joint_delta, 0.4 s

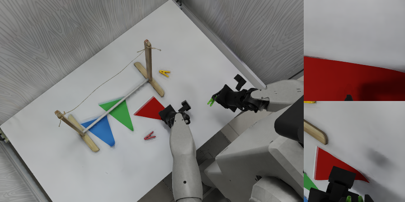R joints 17 -49 41 125 -120 33 -43, 291 -132 213, 49 19 -85, -81 -28 -52, 15. L joints -7 15 -38 -85 -69 35 43, 386 51 27, 38 0 -93, -93 0 -38, 0. Camera 231 261 1376, 18 -15 -97, -63 -78 0

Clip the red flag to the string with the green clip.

R506504491500502495502497 L604471512569501476642500
